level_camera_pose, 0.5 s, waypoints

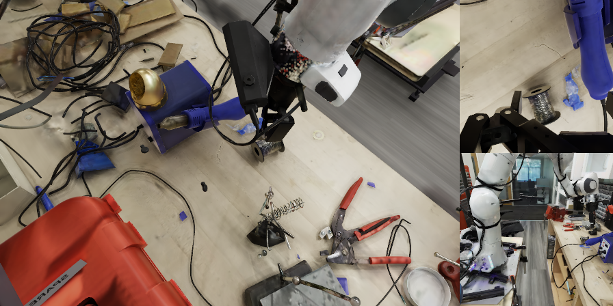R 43 503 335, -29 95 6, -15 -11 98, 88. Camera 653, -1 89 46, 100 1 0
R511626334471595506485489598088

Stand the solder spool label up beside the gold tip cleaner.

R536635333435576499455463581088
